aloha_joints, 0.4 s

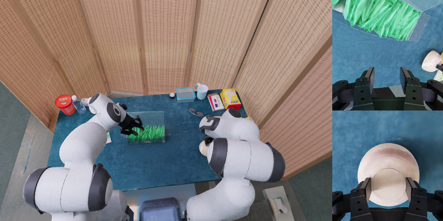R joints 6 0 -21 -151 15 145 -78, 395 -333 99, -5 17 -98, 9 -98 -17, 46. L joints 14 -14 -18 -145 -45 120 -45, 412 108 241, -6 -54 -84, 42 -78 47, 36. Camera -126 -22 1228, 57 -2 -82, -2 -100 2
[0.249, -0.248, -0.320, -2.528, -0.777, 2.099, -0.788, 0.42, 0.111, 0.007, -0.362, -2.637, 0.268, 2.536, -1.362, 0.54]

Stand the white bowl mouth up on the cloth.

[0.148, -0.414, -0.280, -2.705, -1.087, 2.109, -0.555, 0.42, 0.058, -0.014, -0.421, -2.533, 0.581, 2.171, -1.668, 0.07]
